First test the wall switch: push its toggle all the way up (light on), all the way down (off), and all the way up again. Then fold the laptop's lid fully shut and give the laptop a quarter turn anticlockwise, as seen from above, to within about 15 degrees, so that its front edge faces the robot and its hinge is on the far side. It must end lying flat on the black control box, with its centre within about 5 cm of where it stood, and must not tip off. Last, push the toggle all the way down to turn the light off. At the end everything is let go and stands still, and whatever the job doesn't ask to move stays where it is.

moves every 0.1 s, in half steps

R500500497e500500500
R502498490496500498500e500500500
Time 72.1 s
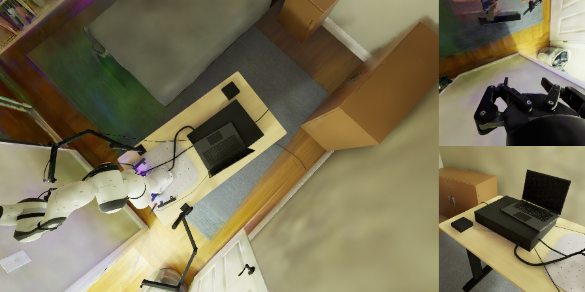C584 R262795177501596472544475414084e377716228

R503498479492500499500e500500500
R504496462483500499500e499500498
R505492448477500498500e499500498
R503490436470500499500e497500497
R502488426466500501500e497500497
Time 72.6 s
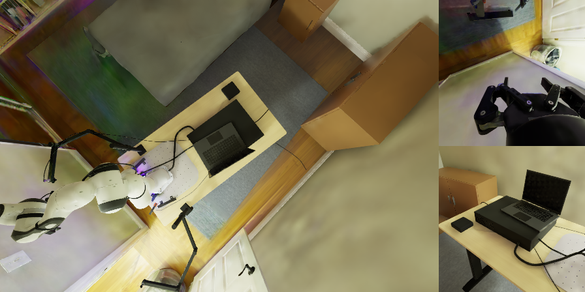C584 R263793170502592461543464417084e376716228

R501486419462500499500e499500496
R500482415459502501500e498500494
R498476412456504501500e498500494
R495470412453506501500e499500496
R490466413452510502500e499500496
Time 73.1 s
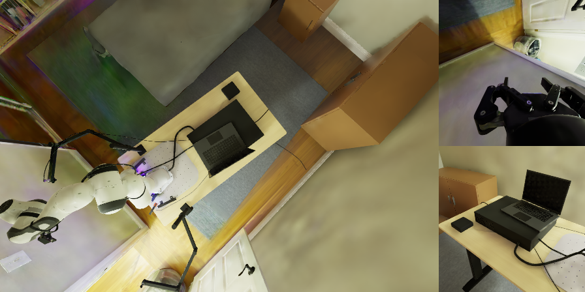C584 R263788154502578437540442429084e376715227

R486460417450512504500e499500496
R481458421449516502500e500500494
R477456428449518502500e500500494
R472454437450522504500e499500496
R464456446450526504500e499500496
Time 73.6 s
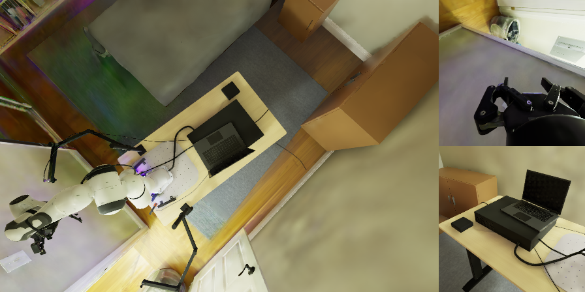C584 R259778139494552415533421449084e375715226

R462458456452528502500e500500494
R458460467453532501500e500500494
R455466478457534500500e500500494
R453472488459536499500e500500494
R452476497463538497500e500500494
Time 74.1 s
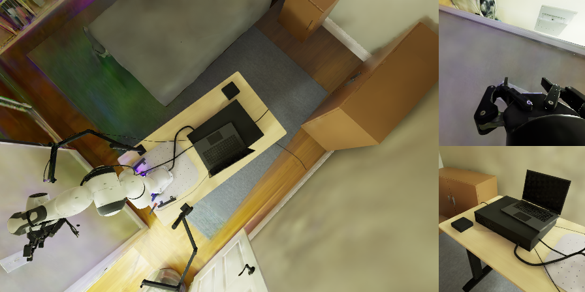C584 R251770133476524406524408470084e374715225

R453484504465538496500e500500494
R454492511469540495500e502500496
R456498517471540494500e502500496
R460506521475538493500e500500497
R466510525478536490500e500500497
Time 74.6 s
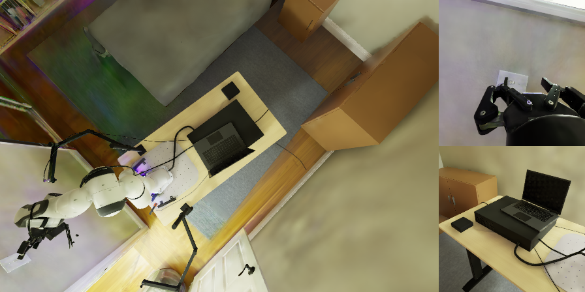C584 R242768135454506412514402486084e373715224

R468516528481536490500e500500497
R473518526482534489500e502500496
R477522525485532489500e502500496
R481524524486528491500e502500496
R486524523489526491500e502500499
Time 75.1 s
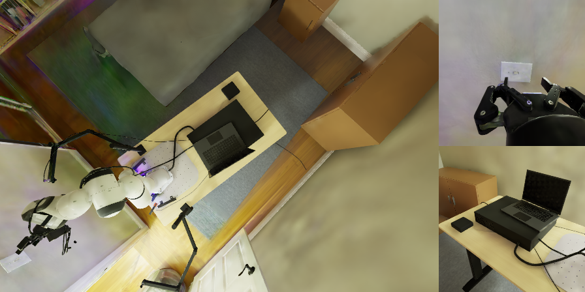C584 R236771140437500422505400496084e373715223

R488522523492522491500e502500499
R493520519493520492500e503500500
R496514514496516495500e504500499
R499512508499510496500e504500499
R501508504500506497500e504500499
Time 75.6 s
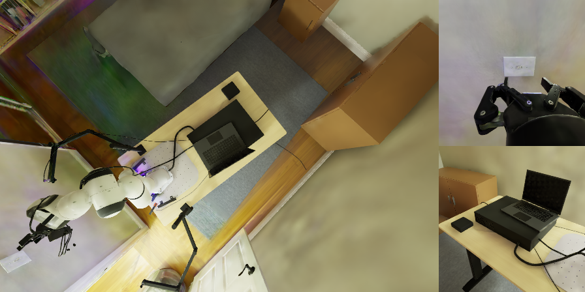C584 R234773143430499428500400500084e373715223

R501504504
R501504504
R501504504
R501504504
R503502503
hold
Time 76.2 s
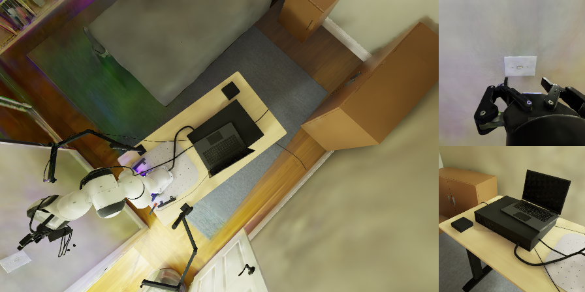C584 R234774143429500429499400500084e373715223

hold
R501498504
R501498504
R501498504
hold
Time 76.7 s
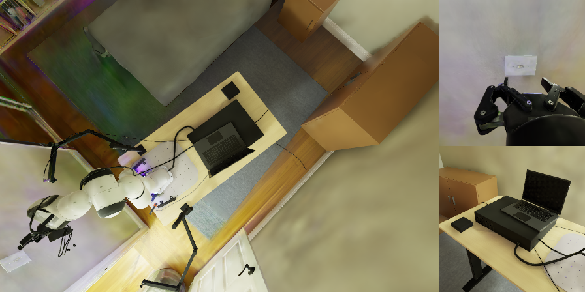C584 R234774143429500430500400500084e373715222

R503496500
R503496500
R503496500
hold
hold
hold
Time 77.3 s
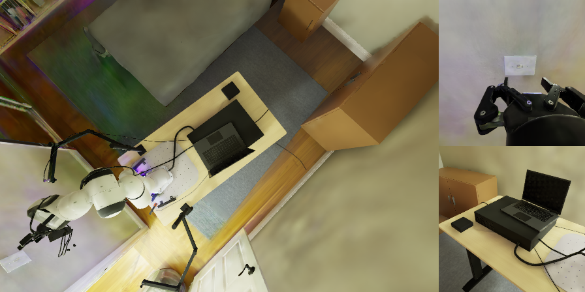C584 R235774143429500430500400500084e373715223

hold
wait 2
R496500493500500500460
R492502488500500500460
R490502485500500500460
R486502481500500500463
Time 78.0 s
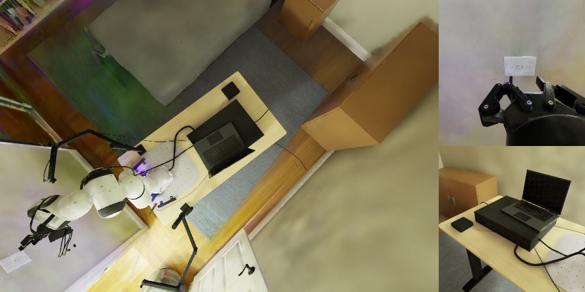C584 R235774143429500429500400500057e373715223

R482502479500500500473
R478502474500500500482
R474504473500500500491
R469504471
R468506469
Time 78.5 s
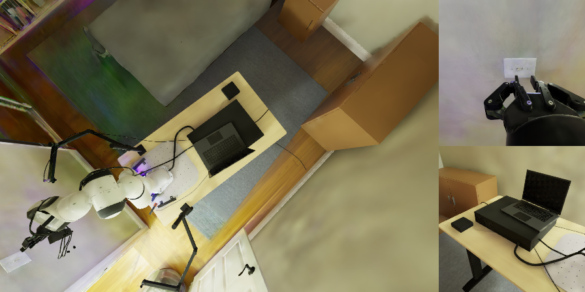C584 R234774141429500429500400500035e372715222

R468504469
R468504467
R470504468
R470506468
R470506468
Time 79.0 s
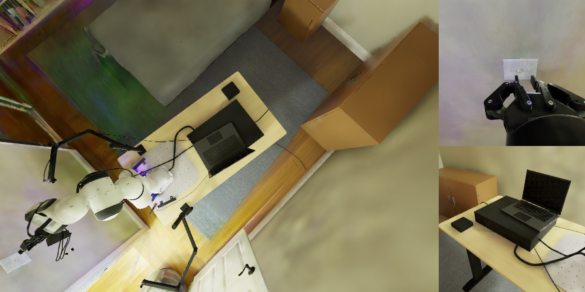C584 R232774138429500429500400501035e369715219

R471506467
R471506467
R471506467
R470506465
R470506465
